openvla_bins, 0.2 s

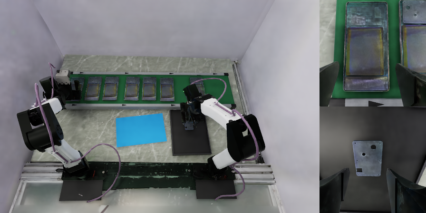R 159 78 1016, -5 25 97, 100 -5 7, 60. L -478 -83 1048, -3 -46 89, 100 3 5, 86. Camera 962, 3 -49 -87

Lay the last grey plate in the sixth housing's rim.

128 130 133 128 128 128 178 127 131 131 127 129 128 255
